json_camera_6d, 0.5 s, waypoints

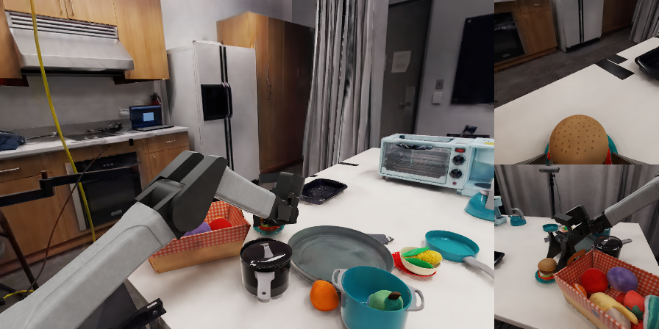R 71 172 809, -15 7 99, 99 -5 15, 74. Camera 423, -4 -96 -26
{"arm": {"position": [0.071, 0.172, 0.809], "rotation": [-0.062, -0.996, 0.059, 0.987, -0.052, 0.151], "gripper": 0.074}}

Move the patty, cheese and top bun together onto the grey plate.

{"arm": {"position": [0.073, 0.170, 0.810], "rotation": [-0.068, -0.996, 0.050, 0.986, -0.059, 0.155], "gripper": 0.074}}
